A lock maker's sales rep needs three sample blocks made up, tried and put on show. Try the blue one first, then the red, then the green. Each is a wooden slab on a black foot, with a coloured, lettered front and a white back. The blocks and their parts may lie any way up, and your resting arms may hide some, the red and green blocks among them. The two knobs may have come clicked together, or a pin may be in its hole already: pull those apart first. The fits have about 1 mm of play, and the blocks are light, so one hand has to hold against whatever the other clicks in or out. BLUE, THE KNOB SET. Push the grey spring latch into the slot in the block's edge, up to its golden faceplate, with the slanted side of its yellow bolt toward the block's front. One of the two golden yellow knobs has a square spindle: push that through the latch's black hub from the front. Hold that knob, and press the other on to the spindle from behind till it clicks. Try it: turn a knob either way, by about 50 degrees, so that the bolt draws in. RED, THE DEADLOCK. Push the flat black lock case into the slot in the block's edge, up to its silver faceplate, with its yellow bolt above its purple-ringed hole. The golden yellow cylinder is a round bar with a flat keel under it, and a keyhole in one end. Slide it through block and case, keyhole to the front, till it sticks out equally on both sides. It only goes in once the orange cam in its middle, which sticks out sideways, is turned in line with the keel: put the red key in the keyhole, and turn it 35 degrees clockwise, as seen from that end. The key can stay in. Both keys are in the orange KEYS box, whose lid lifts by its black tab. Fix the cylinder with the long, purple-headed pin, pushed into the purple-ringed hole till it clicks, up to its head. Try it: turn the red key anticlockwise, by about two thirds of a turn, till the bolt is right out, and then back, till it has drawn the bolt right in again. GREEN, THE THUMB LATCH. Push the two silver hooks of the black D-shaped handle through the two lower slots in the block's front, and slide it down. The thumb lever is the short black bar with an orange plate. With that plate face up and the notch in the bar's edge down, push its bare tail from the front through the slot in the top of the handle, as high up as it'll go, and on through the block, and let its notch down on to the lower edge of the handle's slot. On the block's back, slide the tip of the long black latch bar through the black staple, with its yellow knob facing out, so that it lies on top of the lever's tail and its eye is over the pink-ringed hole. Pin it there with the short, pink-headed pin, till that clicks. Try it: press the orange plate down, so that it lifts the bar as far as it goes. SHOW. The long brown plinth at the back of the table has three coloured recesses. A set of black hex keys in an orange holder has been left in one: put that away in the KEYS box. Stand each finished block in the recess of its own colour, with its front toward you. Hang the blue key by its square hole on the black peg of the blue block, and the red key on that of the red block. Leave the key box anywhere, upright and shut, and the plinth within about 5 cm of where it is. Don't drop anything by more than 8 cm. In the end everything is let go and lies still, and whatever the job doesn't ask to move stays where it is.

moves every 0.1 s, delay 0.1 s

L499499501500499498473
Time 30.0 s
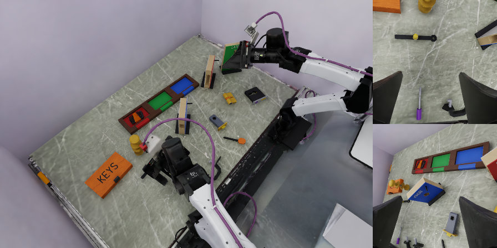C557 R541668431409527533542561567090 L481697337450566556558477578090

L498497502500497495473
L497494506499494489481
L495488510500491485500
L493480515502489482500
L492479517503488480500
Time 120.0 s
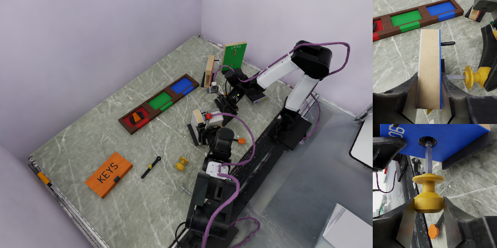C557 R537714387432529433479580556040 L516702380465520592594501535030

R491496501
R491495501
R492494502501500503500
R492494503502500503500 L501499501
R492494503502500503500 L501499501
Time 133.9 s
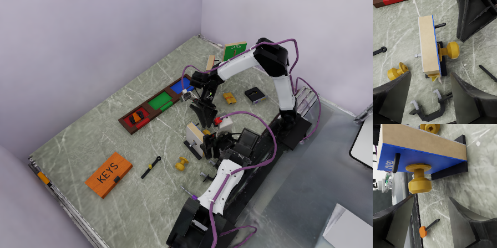C557 R521718385466534412468584545055 L521697358451545575586510550063

R505490488494492500500 L502497498479520504500
R504487492495495501500 L502496498479521504500
R501487495496497503500 L503493498480523503500
R498488496496498503500 L505491498481525503500
R497490496497498503500 L506490497482527503500
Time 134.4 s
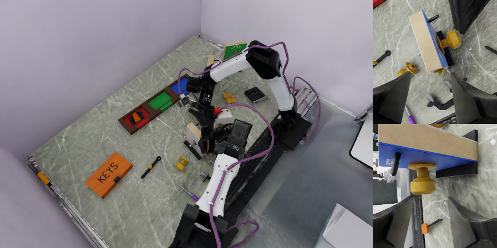C557 R522718382474531409467586539055 L520696359464560571593522528063

R497491497497499503500 L506488497484528502500
R497492497498499503500 L507486497486529501500
R499495497 L507484496487530501500
R499496498 L508482496489531500500
R499497499 L509481496491532500500
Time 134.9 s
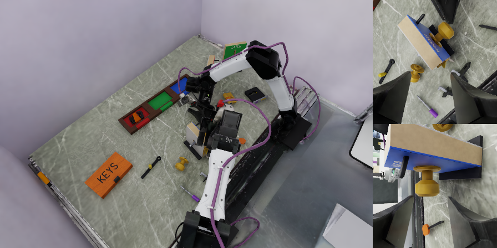C557 R522716381474529408464586537055 L521692359484572568597526495063

R499498501 L503491495491530499500
L497500495491528498500
L489515494491524497500
L485524494491520496500
L486530494491517495500
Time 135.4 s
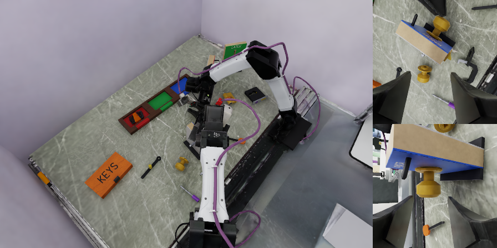C557 R521715381474528407464586536055 L516691358502577563592523468063

L486539491490516493500
L486541491492515491500
L486538492494513490500
L487535491498513488500
L487533491502513487500
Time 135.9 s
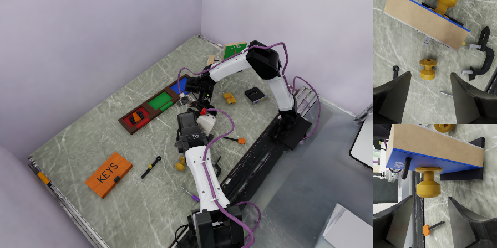C557 R521715381474528407464586536055 L506704354513583554589513457063

L488533489504512486500
L489531488507511485500
L493526489510511484500
L496521491512510485500
L501515494511509487500
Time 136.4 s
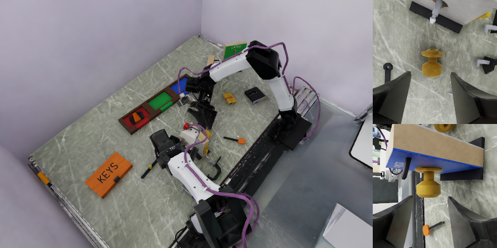C557 R521715381474528407464586536055 L496717347526579556589504454063

L504510496512508488500
L505507496512506489500
L505506495511505489500
L507505496510504490500
L508505497509504490500
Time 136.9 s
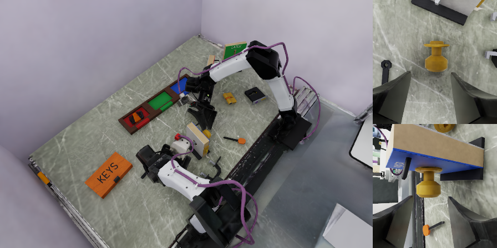C557 R521715381474528407464586536055 L492721344533570564587503452063

L509504497508503490500
L509504497508502490500
L508503496509502490500
L509502497508502490500
L510500499506502491500
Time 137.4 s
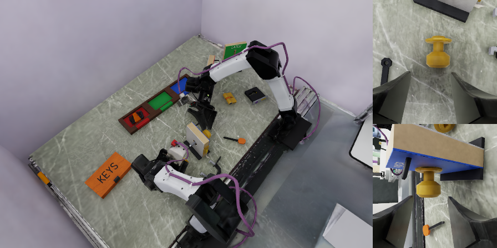C557 R521715381474528407464586536055 L490723343535563569588505452063

L513499501504503492500
L514499501503502492500
L513499500502502491500
L513499500501502491500
L512499500501501492500
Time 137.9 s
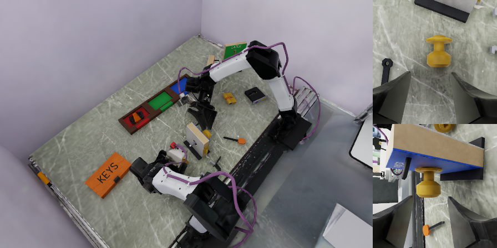C557 R521715381474528407464586536055 L491723343537560571587505451063

L509499499500501494500
L506498499500500496500
L504500499
L502500499
hold
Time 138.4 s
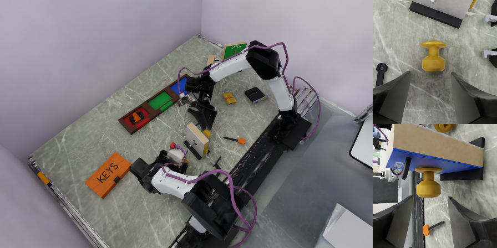C557 R521715381474528407464586536055 L493722343541557572587501450063

hold
hold
hold
L501504502500500500492
L503506504500500500492
L506512506499500500494
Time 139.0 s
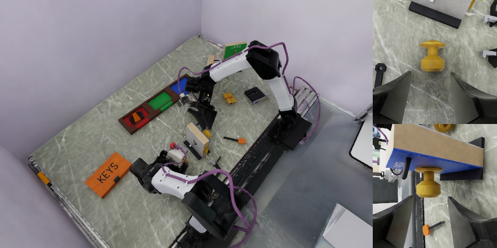C557 R521715381474528408464586536055 L493722343541557571587500450058

L506514510
L503514511
L499513511501499503500
L497511510501499504500
L497510509501499504500
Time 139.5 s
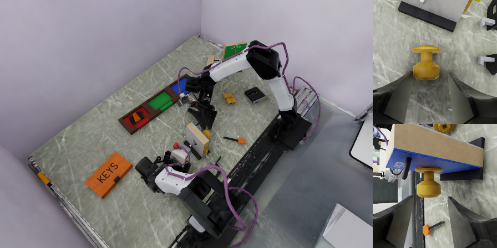C557 R521715381474528408464586536055 L498727345544556570586497449056

L496508509500499505500
L496509508500498505500
L495509507500498505500
L494508506500498504500
L493507505499498504500
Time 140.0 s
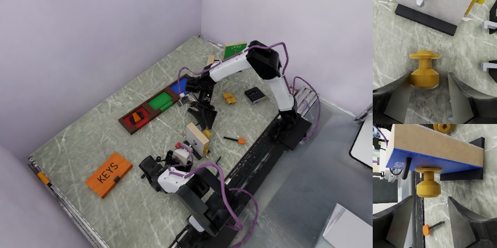C557 R521715381474528408464586536055 L499729347544555571586497449056

L493505505499499505500
L494504503499499505500
L493504502499499505500
L493504502499499505500
L493504501499499505500
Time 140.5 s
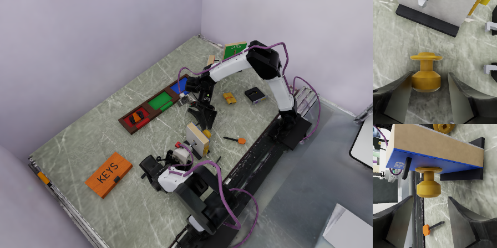C557 R521715381474528408464586536055 L499730348543555571586497450056

L494503501499499504500
L496502501
L498501500
hold
hold
